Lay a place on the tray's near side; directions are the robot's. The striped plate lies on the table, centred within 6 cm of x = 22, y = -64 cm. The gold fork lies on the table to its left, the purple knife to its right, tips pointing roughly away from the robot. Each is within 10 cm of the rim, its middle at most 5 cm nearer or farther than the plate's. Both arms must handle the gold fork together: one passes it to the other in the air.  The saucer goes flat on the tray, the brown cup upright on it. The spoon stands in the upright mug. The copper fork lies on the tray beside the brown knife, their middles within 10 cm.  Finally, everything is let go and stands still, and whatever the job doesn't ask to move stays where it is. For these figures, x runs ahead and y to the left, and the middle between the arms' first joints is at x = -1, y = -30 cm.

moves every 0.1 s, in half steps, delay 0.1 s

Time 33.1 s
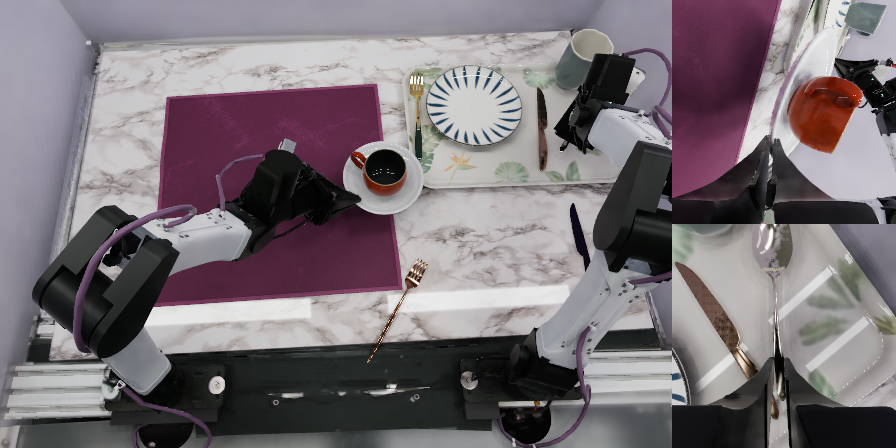C569 R624701375543573554578500438010 L509689333567553552541415533005

R503480508
R500504500
R499514497
R499514497
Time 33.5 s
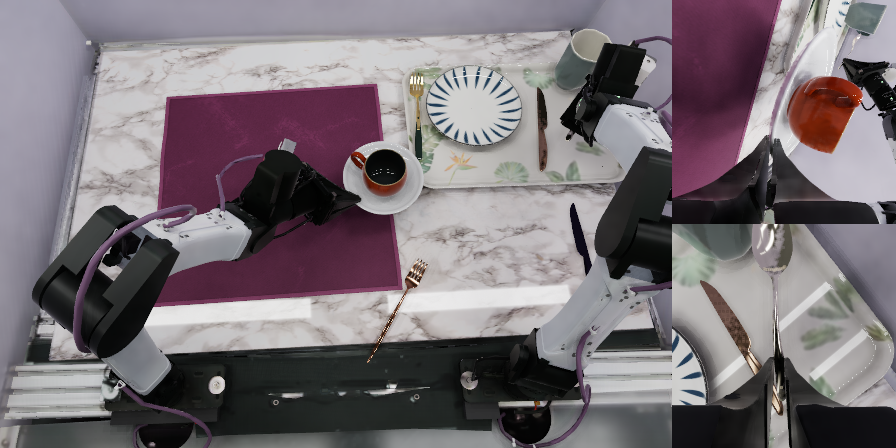C569 R624695377543569558578503438010 L509689333567553552541415533005

R499514497
R499514497
R499514497
R500514496
R500512496
R499512497
R499512497
R497498474483492489491
R497482452470484479491
R492438434457470461491
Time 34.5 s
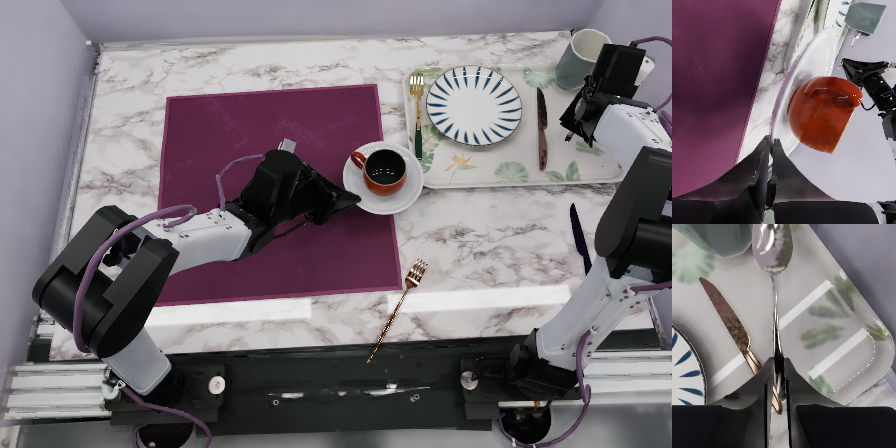C569 R624696376542571556580500440010 L509689333567553552541415533005

R491392427450458447491
R489346446450446433491
R494320471452438425491
R504334495451436423491
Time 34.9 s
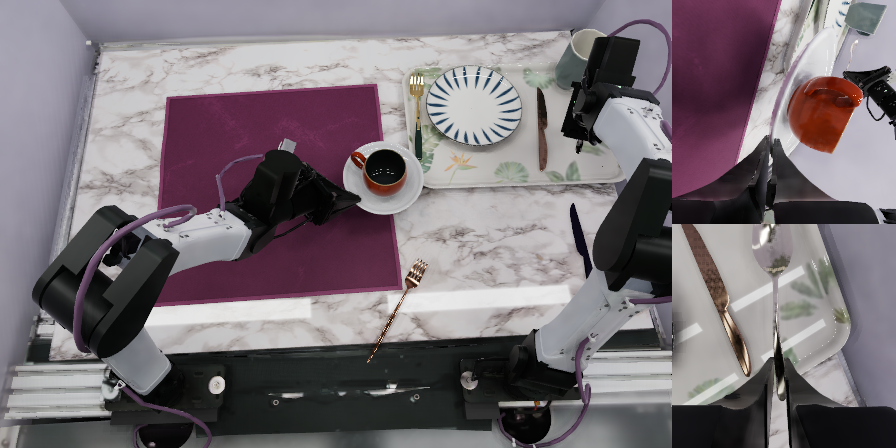C569 R622686368546574549588471461010 L509689333567553552541415533005

R511364501445438422491
R516394508440440422491
R519414520436442422491
R523434536431444422491
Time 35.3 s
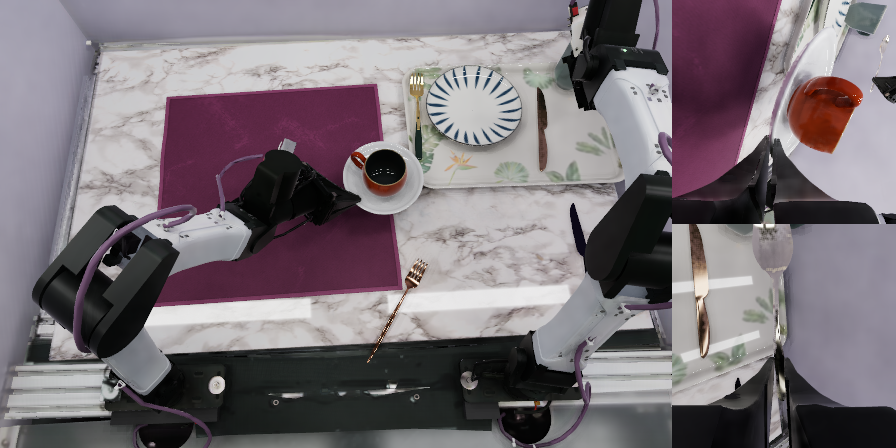C569 R622664373554567551578438499010 L509689333567553552541415533005

R522448546429444423491
R523456549425446426491
R524454552423448425491
R524450556422450426491
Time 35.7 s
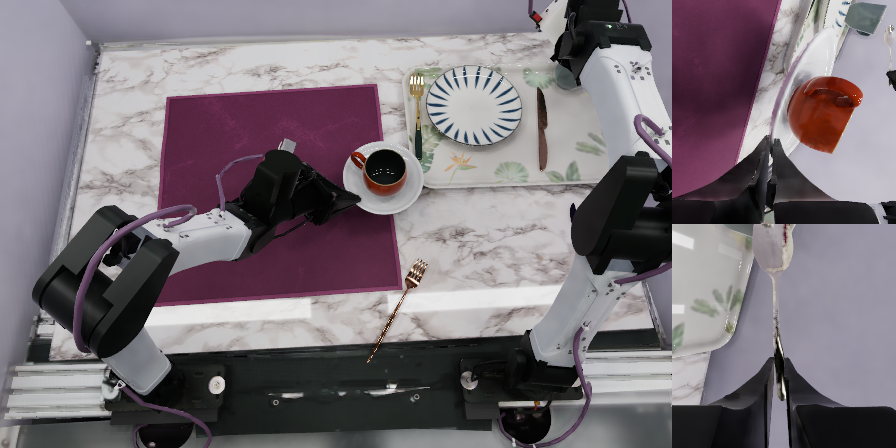C569 R624658383561563548549423540010 L509689333567553552541415533005

R522452555420450427491
R518456554421452430491
R517458551422454433491
R514462545431462442491
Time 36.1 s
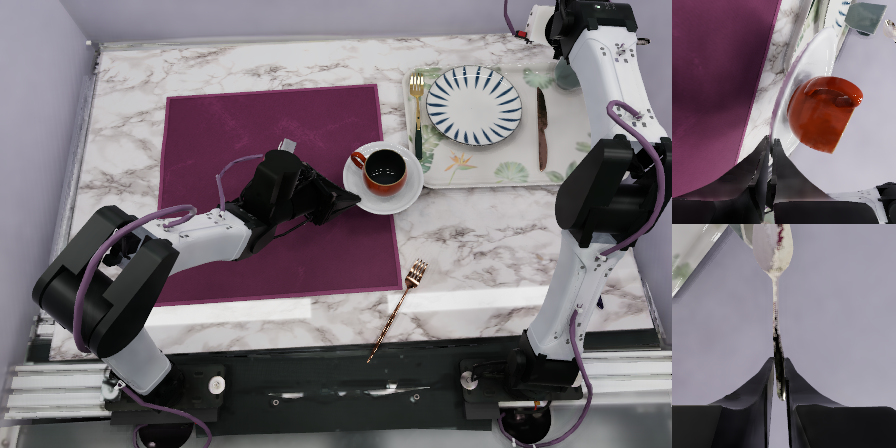C569 R628653394568559544511433573010 L509689333567553552541415533005

R511464541439468448491
R508466533456480458491
R507468528469486467491
R503492521488494479491
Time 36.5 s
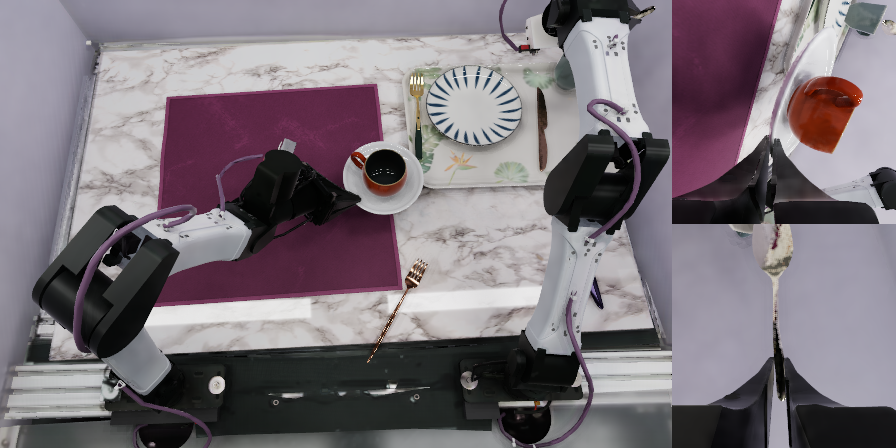C569 R629650402572555542485453587010 L509689333567553552541415533005

R502516514500500487491
R501546512504504493491
R501554512505506494491
R502548514510506494491
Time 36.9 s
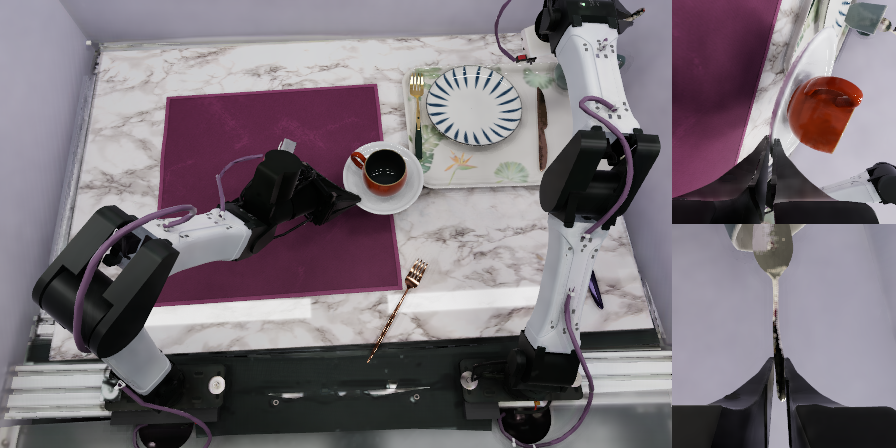C569 R630656405573554541480459589010 L509689333567553552541415533005

R501556516510506494491
R502572514505506494491
R503580512504506493491
R503574508501504494491
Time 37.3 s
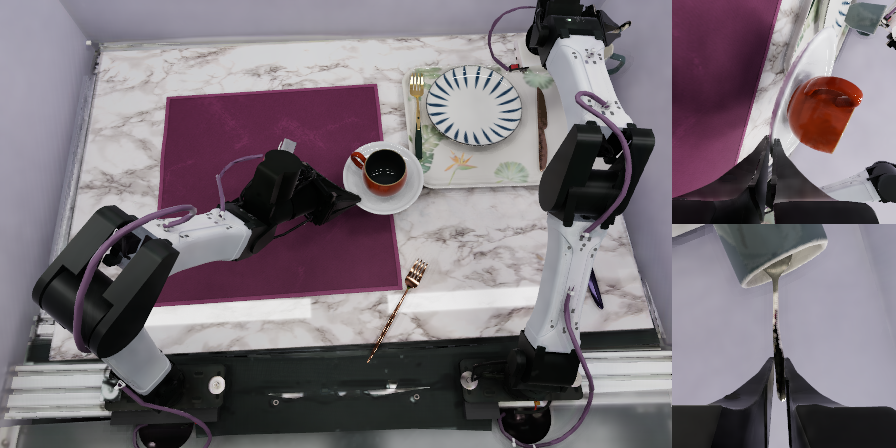C569 R630666407573554542480458589010 L509689333567553552541415533005

R503562504498504495491
R502532501501504494491
R502510501503506495491
R501500498503506495491
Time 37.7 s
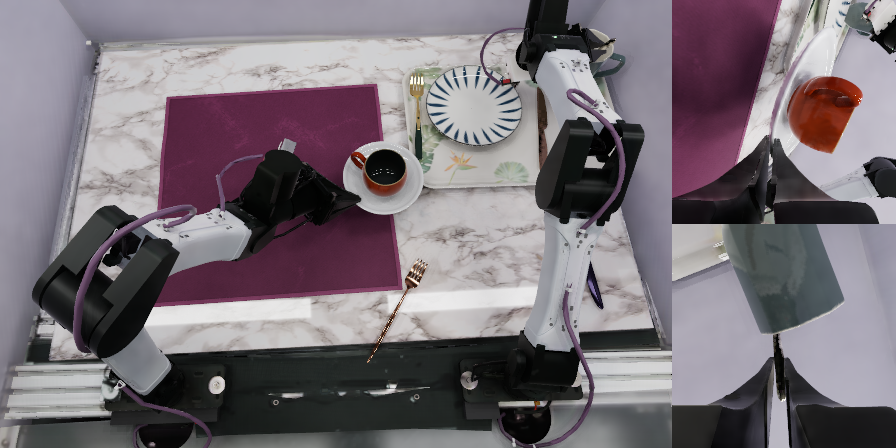C569 R630676408573555541480460590010 L509689333567553552541415533005

R502498496503506495491
R502496496503506495491
R502492496504504493491
R501492498504504495491
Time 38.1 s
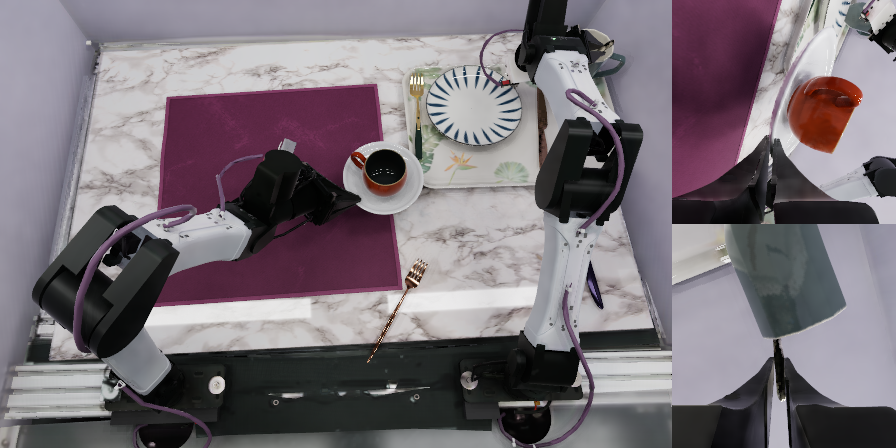C569 R630677408574554540480461590010 L509689333567553552541415533005

R499494497504504495491
hold
R496502498
R496504498
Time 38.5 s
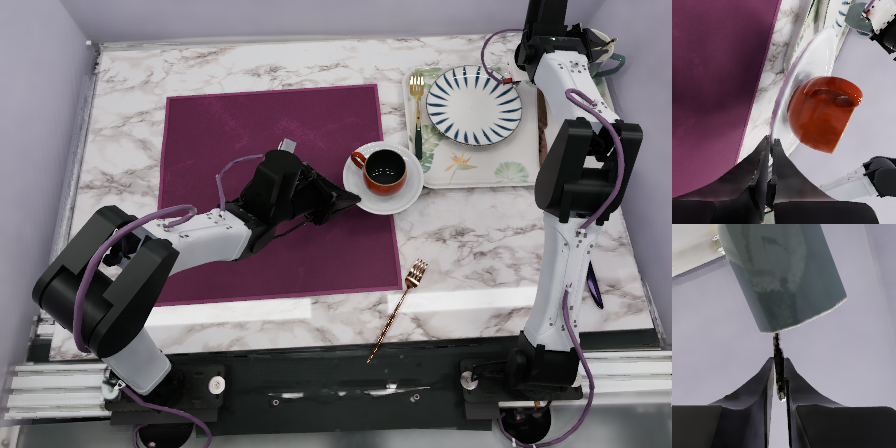C569 R631675408576552540481459589010 L509689333567553552541415533005

R496504498
hold
hold
R500496500
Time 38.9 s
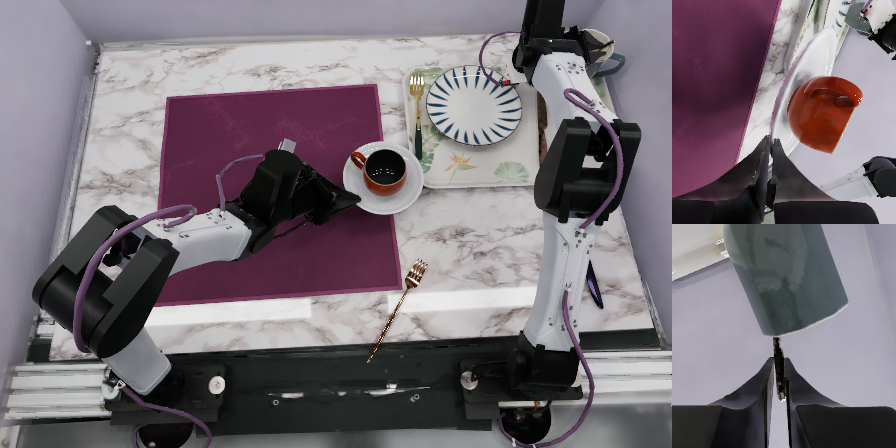C569 R630676408576552539481460590010 L509689333567553552541415533005

R499494502
R499496502
R499494502500500500533
R499494502500500500533
R499494502500498500529
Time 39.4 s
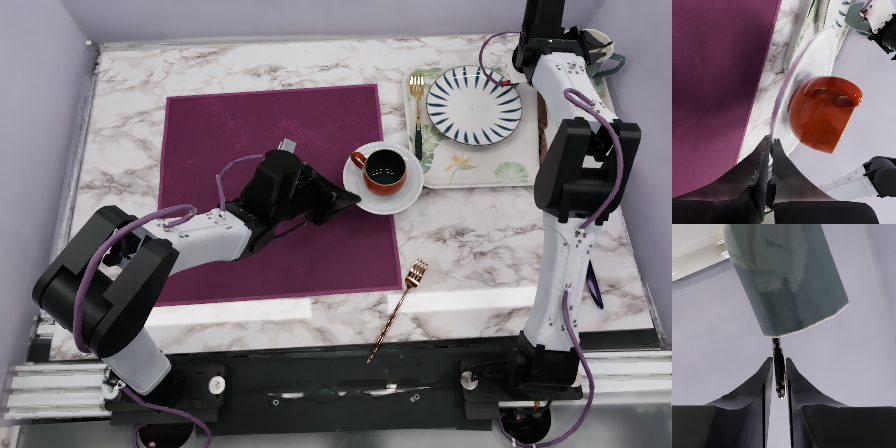C569 R630676407576552539481460590026 L509689333567553552541415533005

R502494501
R502494501
R502494501
R480486486503502504500
R460480472505506509500
R433480459524512529500
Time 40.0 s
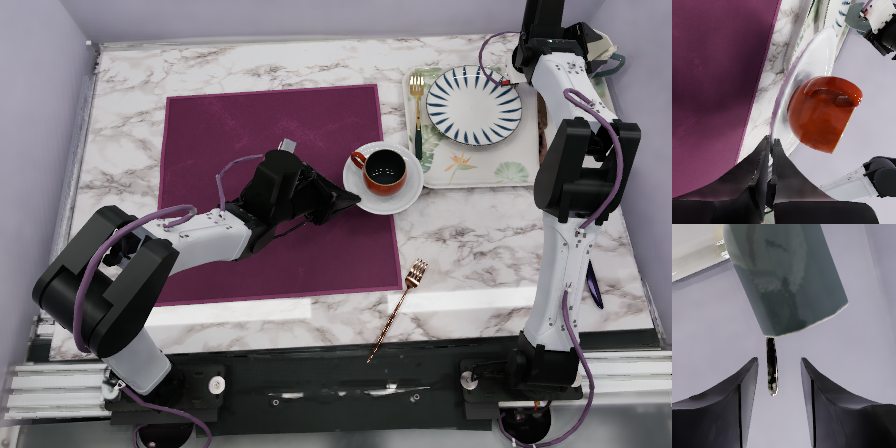C569 R630677407576552539482459589041 L509689333567553552541415533005

R417476446538518550500
R425484448554526571500
R440496455566532588500
R456516458564538596500
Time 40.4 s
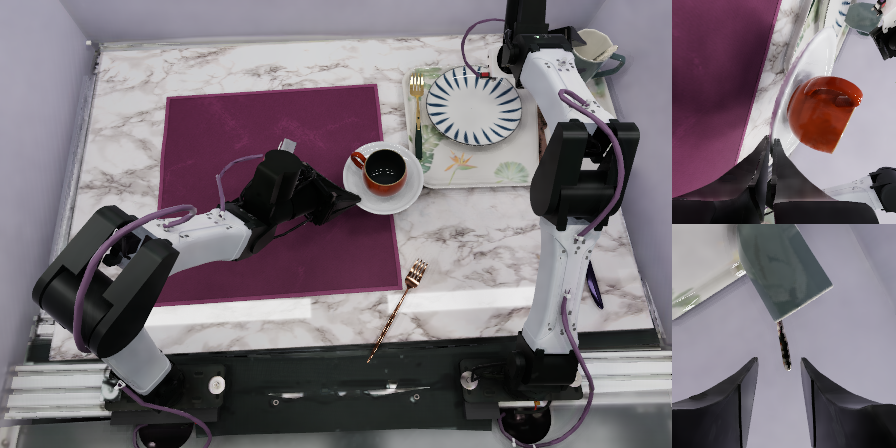C569 R618674402568559544497442581041 L509689333567553552541415533005

R456534458560540601500
R455540460554544604500
R459536460550546607500
R461526461547550608495
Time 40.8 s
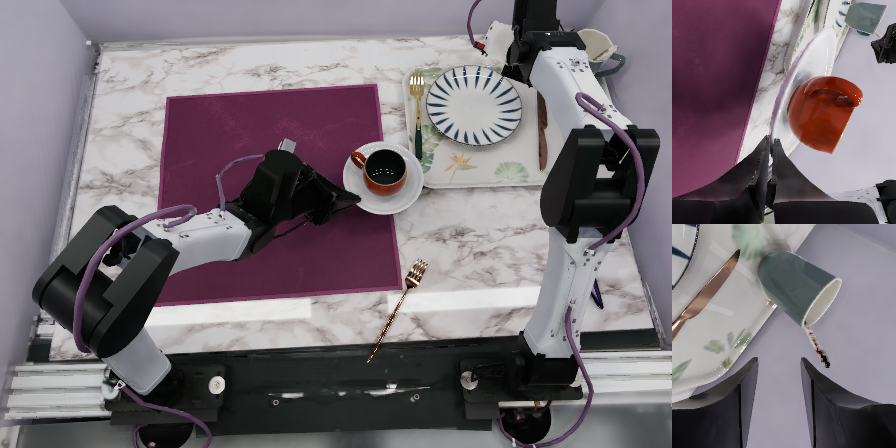C569 R611678398549570552539429559041 L509689333567553552541415533005

R459520460545550609495
R456516463540550609495
R451512467539550612500
R450508475537552611500
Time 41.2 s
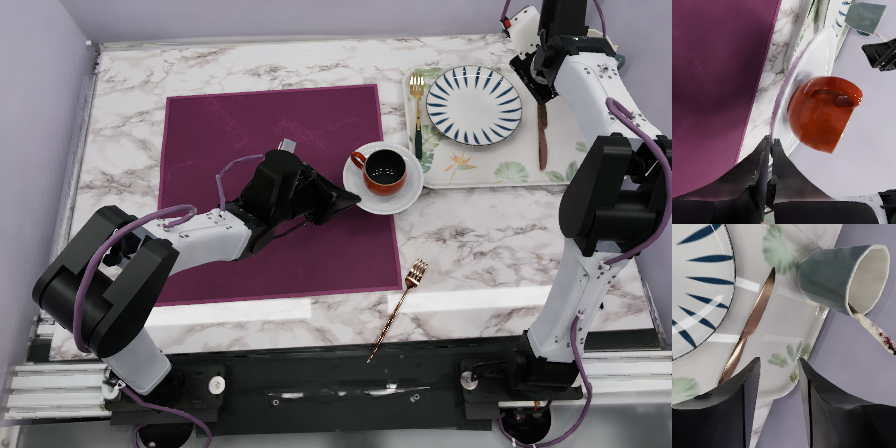C569 R608683390529578556580448531037 L509689333567553552541415533005

R449504477534552612500
R448500479529550614500
R447496481526550615500
R449492482522548615500
